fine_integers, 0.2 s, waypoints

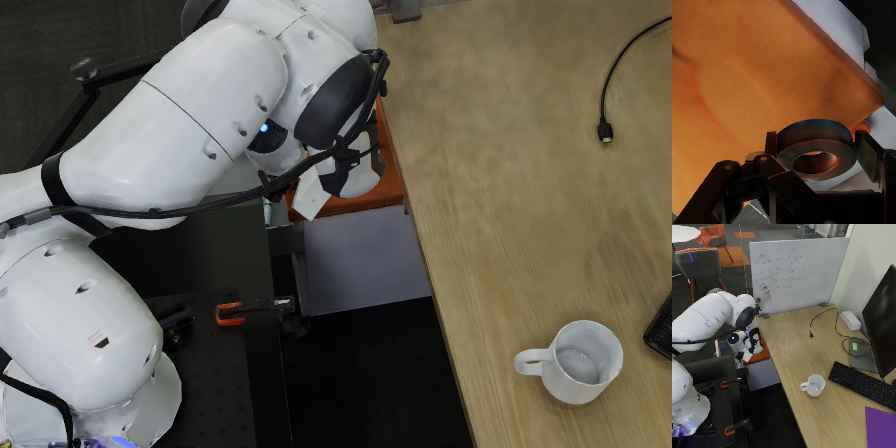R 460 -266 -167, 33 -15 -93, -61 72 -33, 64. Camera -329 -210 1121, 47 -7 -88, -16 -99 0
46000,-26583,-16737,-10227,26667,-3832,6351

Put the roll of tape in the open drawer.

46860,-24827,-17732,-14717,25026,-4277,2357
